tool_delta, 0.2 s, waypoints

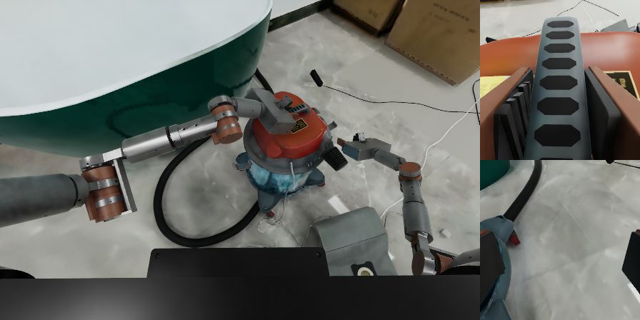R 464 795 560, -27 56 78, 96 12 25, 72. L 165 554 494, 74 54 40, 48 0 -88, 25. Base. Camera 1029, 1 86 50, 100 -1 0

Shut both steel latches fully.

R500500500500500500501 L497500497500499500475 B500500500
